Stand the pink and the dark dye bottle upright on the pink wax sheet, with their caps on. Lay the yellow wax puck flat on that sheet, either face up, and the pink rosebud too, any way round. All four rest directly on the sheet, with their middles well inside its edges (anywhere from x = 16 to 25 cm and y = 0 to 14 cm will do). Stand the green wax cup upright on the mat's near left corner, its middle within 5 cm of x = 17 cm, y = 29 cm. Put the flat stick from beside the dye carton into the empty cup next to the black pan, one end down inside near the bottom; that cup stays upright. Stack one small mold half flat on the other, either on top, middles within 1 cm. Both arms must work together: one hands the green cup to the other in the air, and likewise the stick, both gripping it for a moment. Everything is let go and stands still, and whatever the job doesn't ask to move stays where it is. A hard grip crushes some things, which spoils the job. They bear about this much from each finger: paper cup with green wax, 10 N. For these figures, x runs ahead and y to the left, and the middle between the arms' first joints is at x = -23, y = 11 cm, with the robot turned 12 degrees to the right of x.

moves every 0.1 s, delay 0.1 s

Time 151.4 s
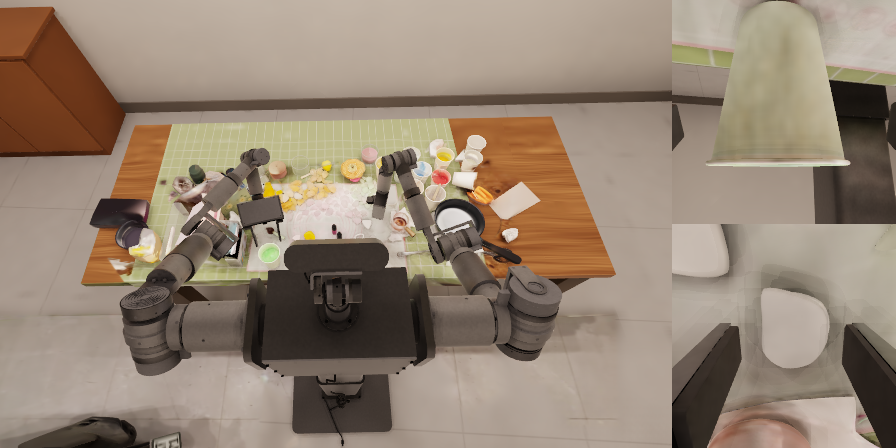C562 R539806426500600499524501597038e578751362 L435794389518564426597501524079e392734373

R500485501
R500485502
R500485501
R500486501
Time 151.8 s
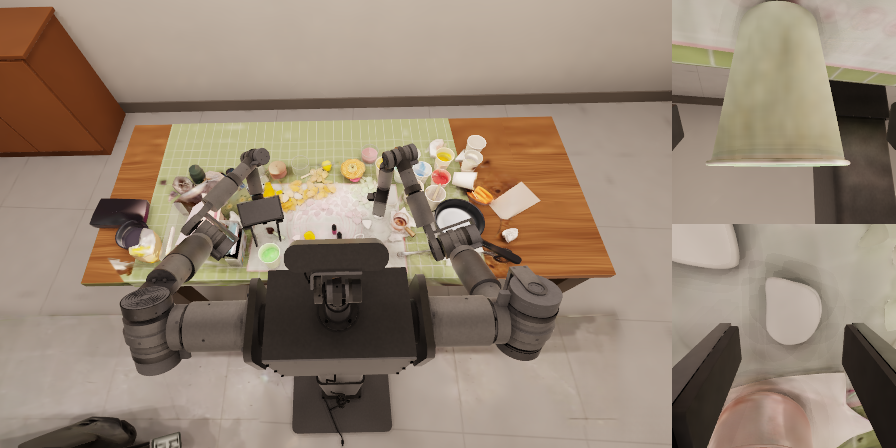C562 R539800426500600499524501597038e578749363 L435794389518564426597501524079e392734373

R499492501
R500497501
hold
hold
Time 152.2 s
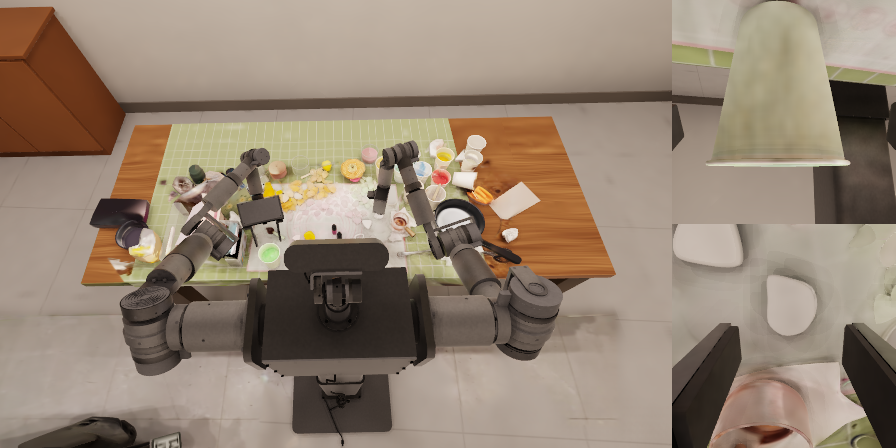C562 R539798426500600499524501597038e578749364 L435794389518564426597501524079e392734373

hold
hold
hold
hold
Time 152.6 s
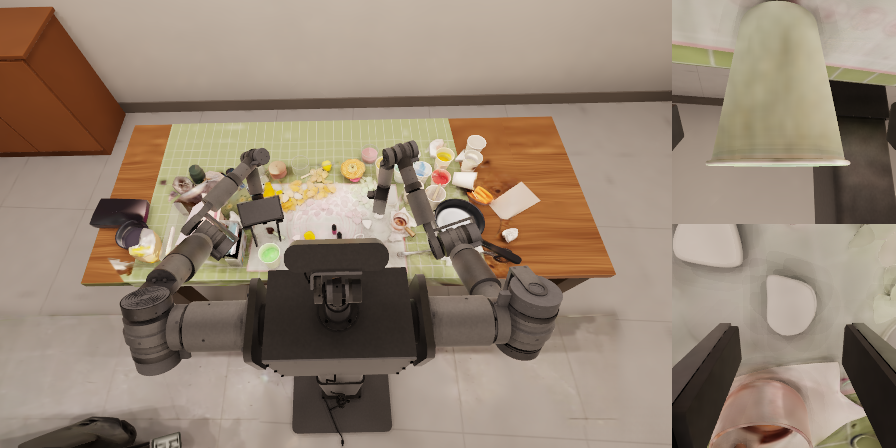C562 R539798427500600499524501597038e578748364 L435794389518564426597501524079e392734373

hold
hold
hold
hold
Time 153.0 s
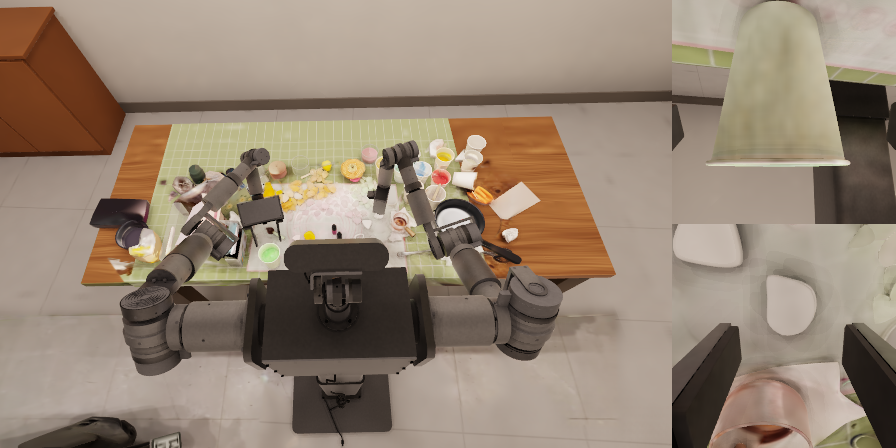C562 R539798427500600499524501597038e578748364 L435794389518564426597501524079e392734373

hold
hold
hold
hold
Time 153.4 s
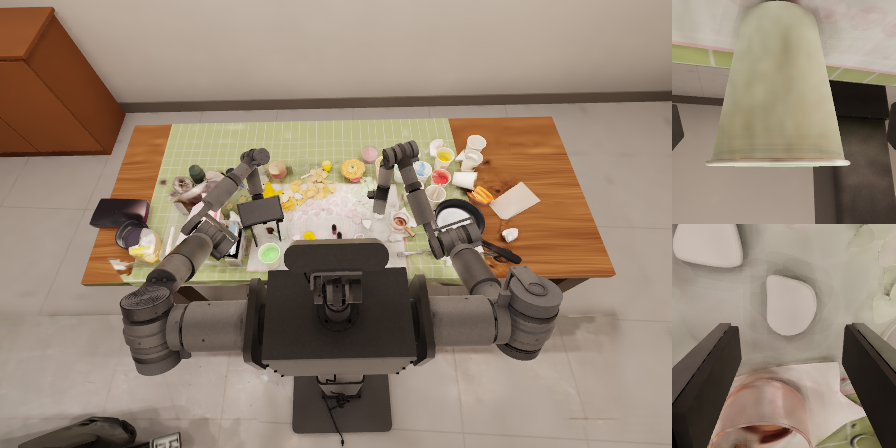C562 R539798427500600499524501597038e578748364 L435794389518564426597501524079e392734373

done
